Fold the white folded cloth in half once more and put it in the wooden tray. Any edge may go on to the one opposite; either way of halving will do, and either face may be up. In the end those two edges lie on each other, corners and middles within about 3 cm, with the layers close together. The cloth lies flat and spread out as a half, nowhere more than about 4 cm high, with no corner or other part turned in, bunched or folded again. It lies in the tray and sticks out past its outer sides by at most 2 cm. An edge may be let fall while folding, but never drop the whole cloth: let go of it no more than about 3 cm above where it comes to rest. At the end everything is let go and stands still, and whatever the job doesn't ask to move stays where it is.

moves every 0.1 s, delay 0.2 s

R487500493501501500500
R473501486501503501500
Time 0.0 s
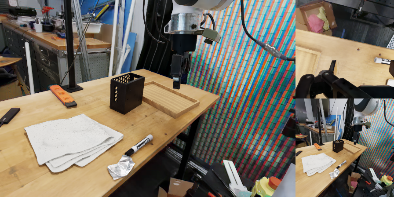C525 R534552389510598483455489411088e592453305

R470501485501503501500
R474502488501502501491
R473502488502503501491
R471502486502503501495
R471504485502503501496
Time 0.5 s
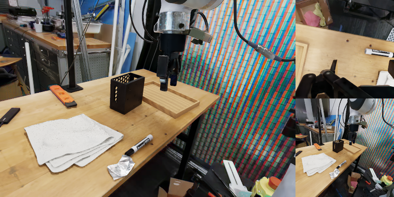C525 R520553382508599485451491413079e591452305

R472505486501503501500
R471505485501503500500
R470505486501503500495
R470505487502503501495
R470505486502503501500
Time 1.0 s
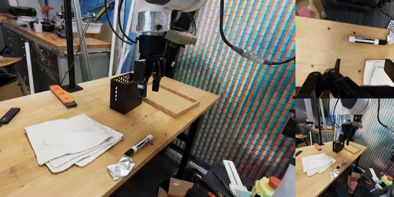C525 R505555374507599487447493416073e586452306

R470506485502504501495
R469506486501504501495
R469508486501503501500
R469508486502503501495
R470508486502504501495
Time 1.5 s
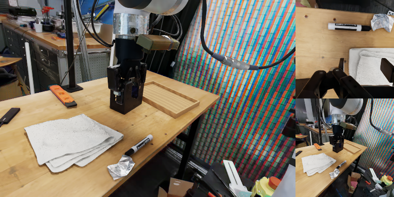C525 R489558366505599490442494419064e580452309

R469508485502504501500
R469509485502503501495
R469509486502503500495
R470509486502503500500
R469509487502504500495
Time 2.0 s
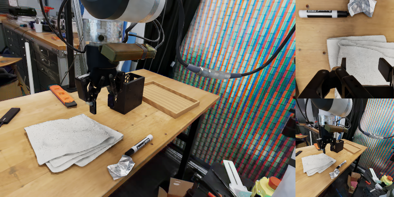C525 R473563358503600493437496422054e572454312

R470511487502504501495
R470511487502503501500
R482506493
R482506493502502500495
R478508491502503500495
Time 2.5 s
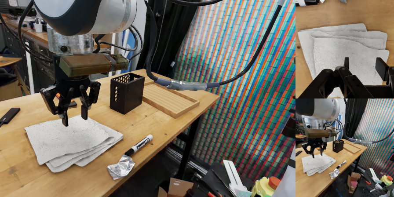C525 R459569350501600496433498426049e562456315

R472513486502503500500
R480510492
R487506498501502500495
R489505496501502500495
R488508494
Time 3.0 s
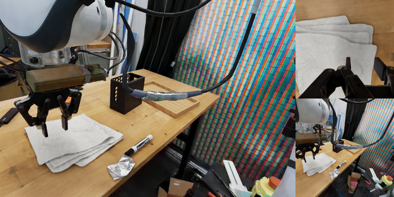C525 R449573346501600498430499429043e554459317

R489507496501501500500
R492504499
R494503498501501501500
R494503498
R494503498
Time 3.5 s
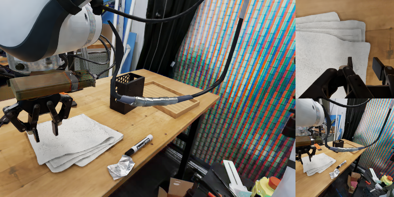C525 R445576343501600499428500430039e550461318

R494504498501501500500
R494503499
R497501500
hold
hold
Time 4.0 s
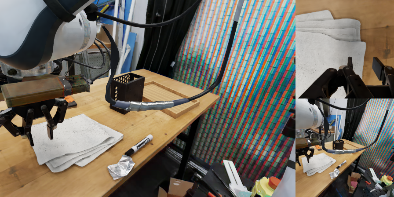C525 R442578342501600500428500431039e548462318

hold
R492508505
R484515509
R485514508
R490514506
R494511503
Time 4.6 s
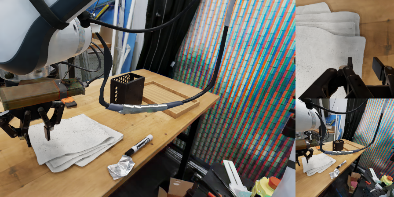C525 R438583345501600500428500431039e544465320

R493514503
R494514503
R497510501
R498508500
R498508501
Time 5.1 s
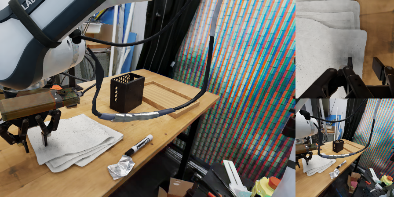C525 R436588346501600500428500431039e539468322

R499505501
R499505501
R499506500
R499508500
R499506500
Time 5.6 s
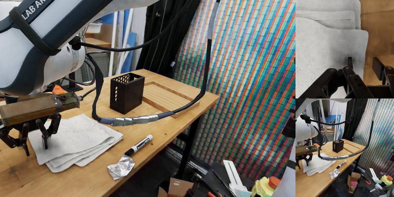C525 R436592346501600500428500431039e538469322

R500504500501499500461
R500503500501499500461
R500503500500500500465
R499503499499500500474
R502505500499500499484
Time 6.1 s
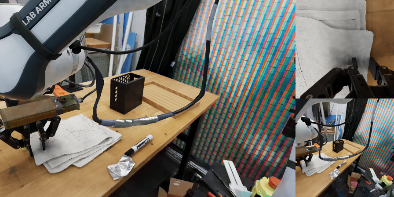C525 R435592346501600501428501430021e537469323

R503506501500500499491
R502504500500500499491
R501503500500500499491
R501503500
R501503500
